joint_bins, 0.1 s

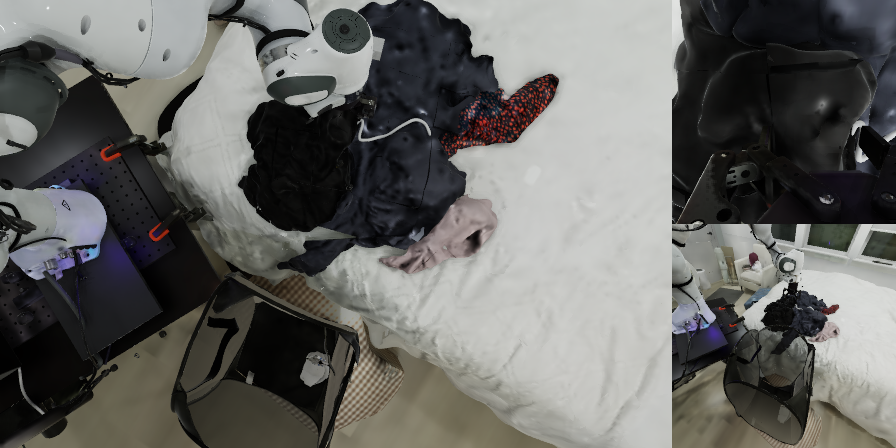R joints 7 41 -17 -103 15 140 116, 634 -110 212, -3 -2 -100, 69 -72 -1, 84. Camera 476 -345 1136, 2 3 -100, 84 -54 0

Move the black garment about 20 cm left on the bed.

128 128 128 127 129 129 127 124
